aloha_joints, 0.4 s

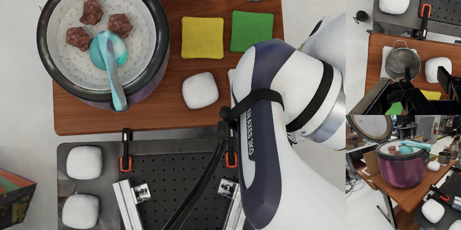R joints -2 -3 -21 -136 2 124 -37, 417 -170 222, -13 11 -99, -22 97 13, 43. Camera 328 50 1003, 7 -2 -100, 0 -100 2
[-0.035, -0.057, -0.370, -2.365, 0.031, 2.160, -0.649, 0.50]

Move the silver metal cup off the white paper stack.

[-0.021, 0.198, -0.356, -2.256, -0.037, 2.302, -0.771, 0.50]
